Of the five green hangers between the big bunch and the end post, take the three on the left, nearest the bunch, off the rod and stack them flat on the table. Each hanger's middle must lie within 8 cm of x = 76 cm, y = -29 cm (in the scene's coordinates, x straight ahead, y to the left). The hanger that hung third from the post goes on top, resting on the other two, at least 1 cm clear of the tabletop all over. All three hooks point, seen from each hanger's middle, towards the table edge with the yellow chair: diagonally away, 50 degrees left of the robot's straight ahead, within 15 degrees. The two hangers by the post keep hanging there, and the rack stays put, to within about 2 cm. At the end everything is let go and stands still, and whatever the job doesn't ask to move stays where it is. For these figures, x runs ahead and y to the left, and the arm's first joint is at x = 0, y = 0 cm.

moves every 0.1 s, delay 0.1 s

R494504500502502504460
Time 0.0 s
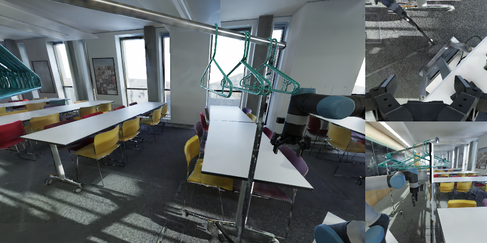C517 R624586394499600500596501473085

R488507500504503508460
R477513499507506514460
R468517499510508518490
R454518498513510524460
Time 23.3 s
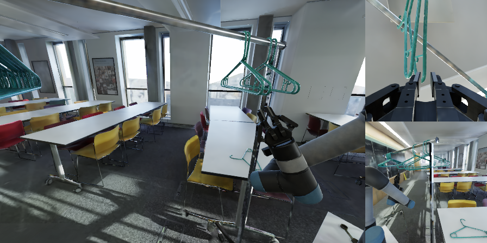C517 R568524362456416531412548505016

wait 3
R497497503500500503500
R493493505500500507500
R489486507501500509500
R486480509501500509500
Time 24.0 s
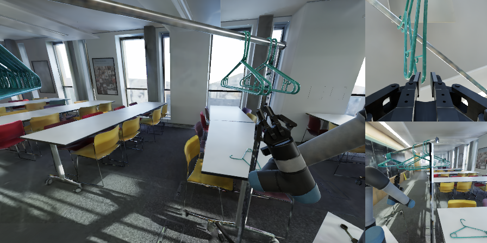C517 R567524362458415531411546505016

R486478509501500507500
R487477509500500505500
R489478508
R491480507
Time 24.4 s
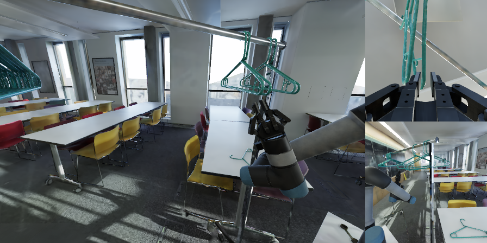C517 R564519364463412530409540505016

R492481507
R493482506
R495483504501500499500
R496485503
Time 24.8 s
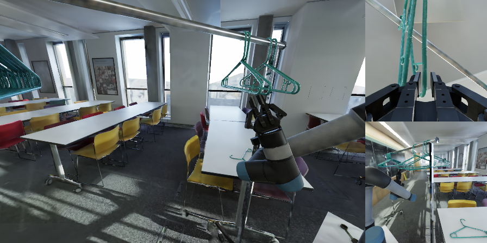C517 R561514366464412531408539504016

R498488501501500496500
R500491501500500494500
R502494500500501493500
R503498500500501492500
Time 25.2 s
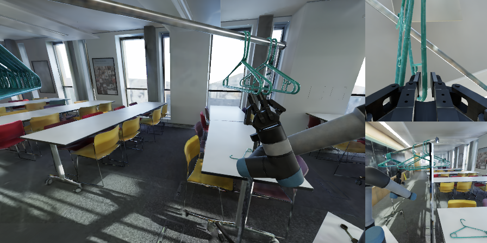C517 R560511367461413531409542504016

R503499500500501494500
R502500500500500496500
hold
R502499500
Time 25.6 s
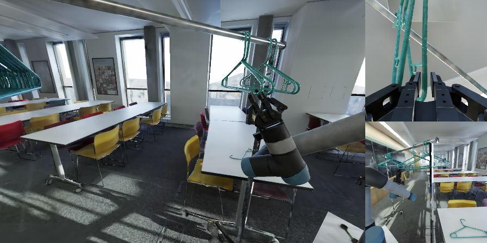C517 R560511367457415531412547505016

R501499500500500499484
R501499500500500500484
R501499500500501500484
hold
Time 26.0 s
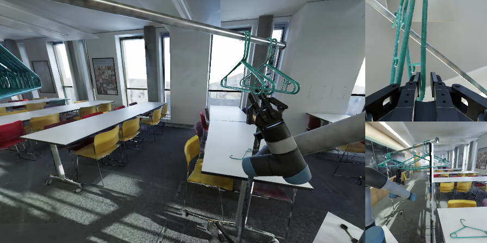C517 R561511367456416531412547504012

R500500500500500500492
R500500500500500500492
R500500500500500500492
hold
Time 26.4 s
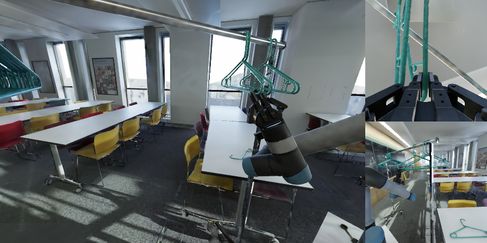C517 R561511367456416531412547505008

hold
hold
hold
hold
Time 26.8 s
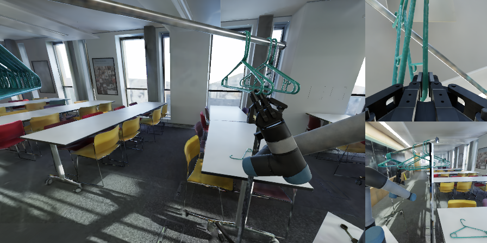C517 R561511367456416531412547505008

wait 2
R493498497
R487497493
R478492488
R470488483
R467483479
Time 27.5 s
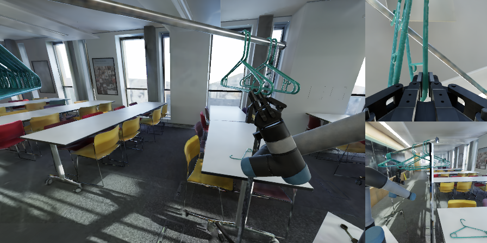C517 R558510366456416531412547505008

R466479476
R469476469
R473474463
R480477454
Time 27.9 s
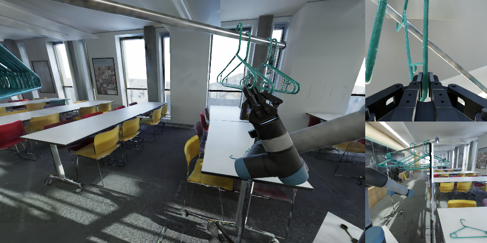C517 R551505360456416531412547505008

R487480447
R494485437
R500489429
R506494418503499499492
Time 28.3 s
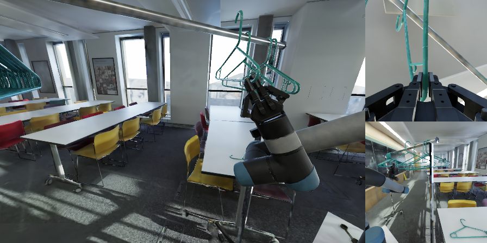C517 R547501348456416531412548505008

R511497410505498499492
R516499410507497498492
R520500412508497498492
R522500424508497498492
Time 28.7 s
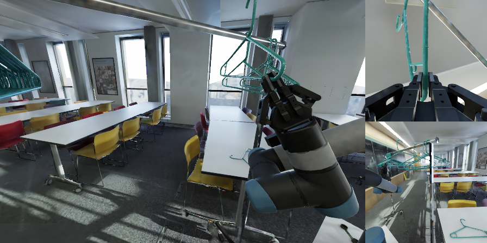C517 R549500328455415528413548506008

R523500435508498499492
R518500455506498499492
R512500471504499500492
R507500484
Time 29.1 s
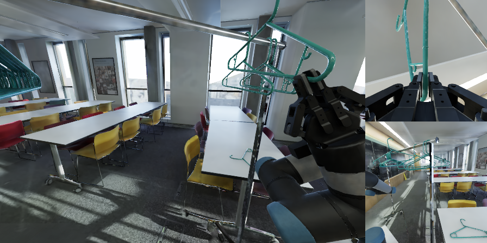C517 R554500312453414522413549507008

R504500491
R502500495
R501500497
R501500498
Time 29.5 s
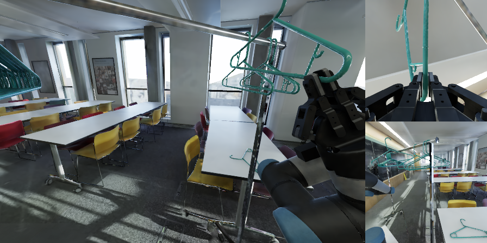C517 R555500309453414520413549508008

hold
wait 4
R508499492503500501492
R515499483505499502492
R527497476509499504492
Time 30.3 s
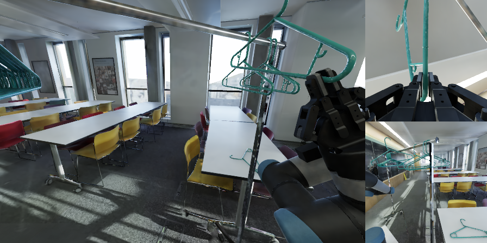C517 R556500308453414519413549508008

R536495472511500506492
R543490479513502507492
R547486488513504509492
R551480504512508510492
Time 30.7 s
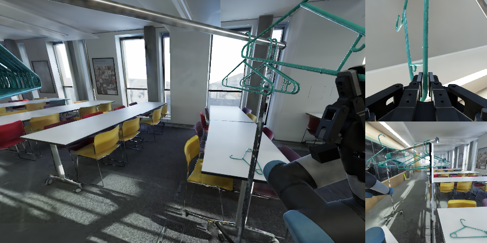C517 R563498302457410512411544512008

R553475518511510511492
R557469537510514512492
R560464552508517512492
R562460565506521513492
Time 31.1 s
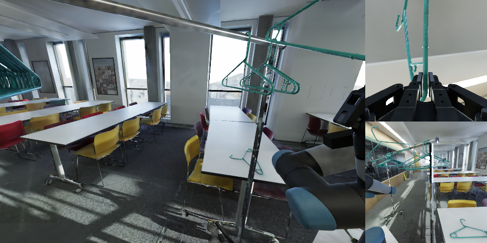C517 R576493306466406506409534522008

R563458574504523512492
R562457580503524512492
R562457584501525511492
R561458586500525509492
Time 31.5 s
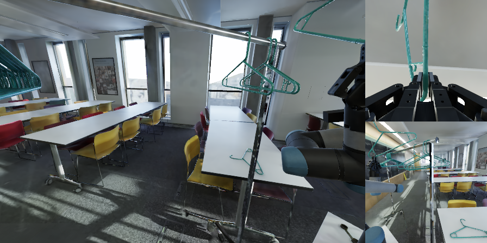C517 R591483323478403508411523540008

R561458588498525508492
R561458589497525506492
R562459590495525505492
R561461590494525502492
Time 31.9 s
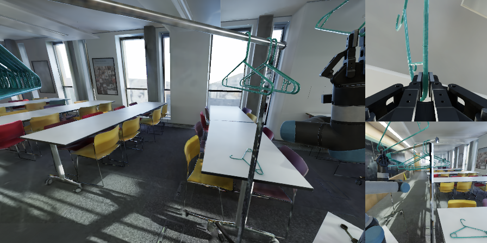C517 R605473345486402512420518557008

R561462591492525500492
R557470589490524497492
R553477587487523495492
R549490588484521492492
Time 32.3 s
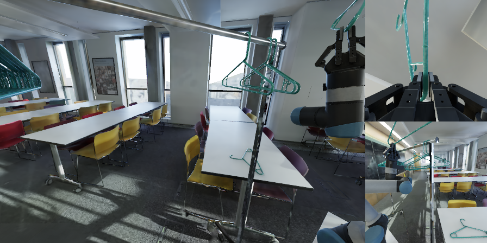C517 R618464366490403521433522571008

R545502589482520489492
R541518592479518486492
R538531596476518484492
R534545596474516483492
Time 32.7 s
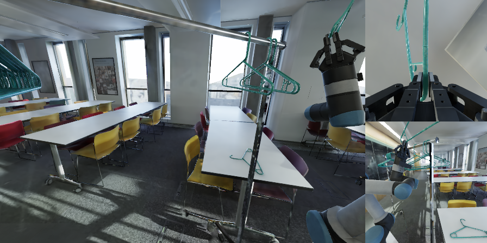C517 R628464388486408536448538577008

R531557596472515482492
R527567593471513481492
R525575589471511480492
R522582584471509479492
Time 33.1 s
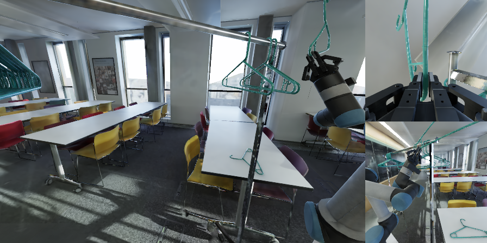C517 R635476410479421558466561571008

R519587580472507479492
R516592575472505479492
R514595571473504479492
R511599567474502479492
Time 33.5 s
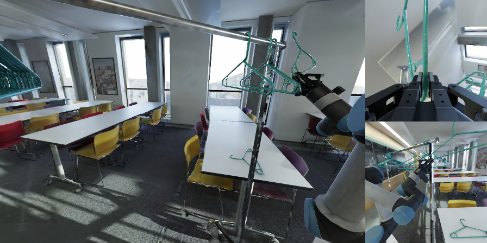C517 R639496430471442576483581556008

R509601563474500479492
R507604558475498479492
R506606555476497479492
R505607551477496480492
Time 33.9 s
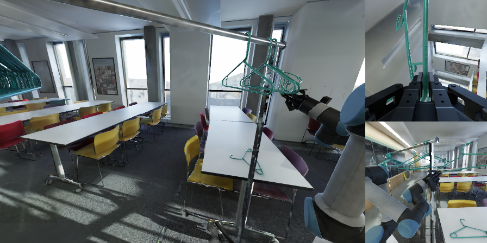C517 R641520445463465586499593537008

R505609548478494480492
R504610544479493481492
R503611541480492482492
R503612538481490483492
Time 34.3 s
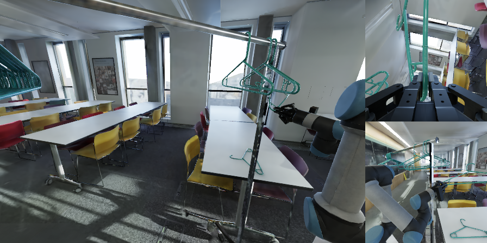C517 R642546457456489589515597519008

R503613535482489483492
R504614532482488484492
R504615530483488484492
R505616527484487485492
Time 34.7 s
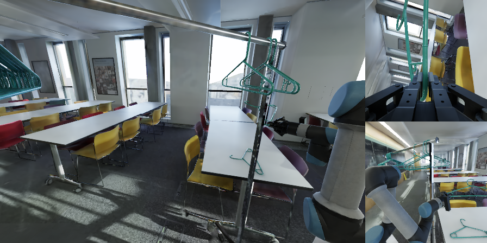C517 R643572466448510585528596506008

R505616525485486486492
R506617522485486486492
R507617520486485487492
R508616518486484487492
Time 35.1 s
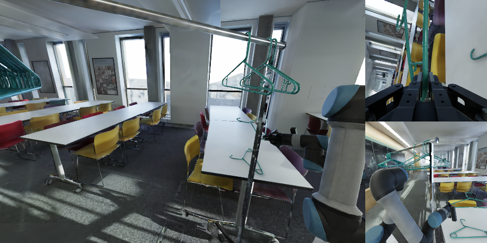C517 R644600473442527577540592497008

R510616516487483487492
R510611513487483488492
R511606511488483489492
R510593508490485490492
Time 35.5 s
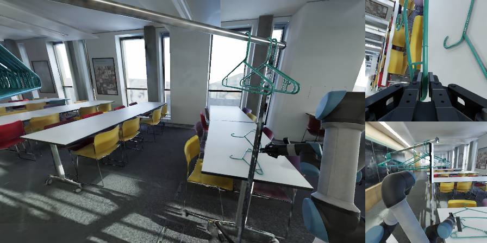C517 R647627477436542565550586494008

R510582506491486492492
R508565504493489493492
R507551503495491495492
R505534502496494497492
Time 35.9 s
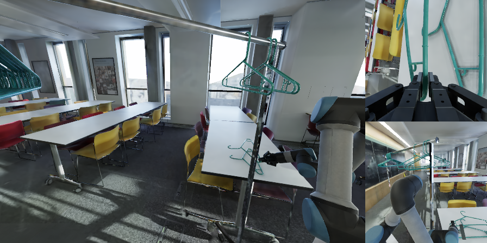C517 R649647478433551554557582493008

R503521502498497498492
R502512501
R501506501
R501504501
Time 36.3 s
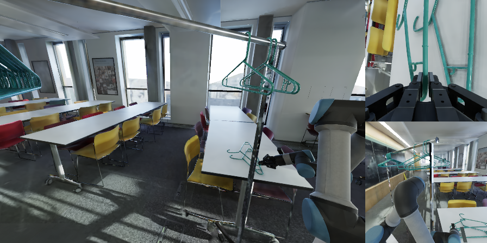C517 R650653478432554550559581494008

R501503501
R501502501
hold
hold
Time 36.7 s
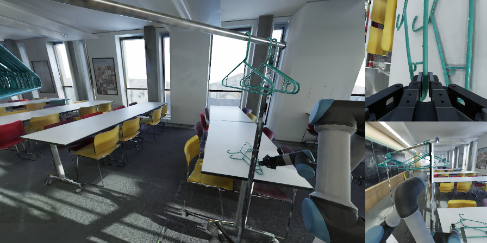C517 R650654478432554550559580493008

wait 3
R497507500499501501492
R495514499
R495521499498502501492
R495525499
R496526499
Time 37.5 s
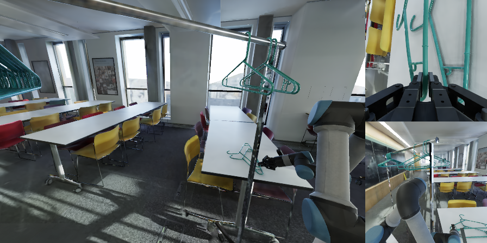C517 R649657479432554550559581493008

R497524498
R498520499
R499517499
R499511499500500500514
